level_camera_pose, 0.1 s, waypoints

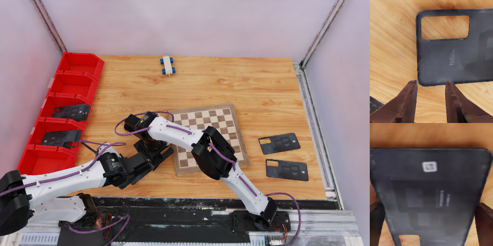R -131 979 380, 2 100 -1, 67 -2 -74, 76. L -197 937 301, -19 88 44, 73 -17 66, 23. Camera 992, 1 87 49, 100 -1 0
R467745345502600499567498426076 L451734325481588544573483566023

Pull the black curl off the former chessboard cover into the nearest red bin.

R471751344509600499567493426069 L450736325477587543574487566023
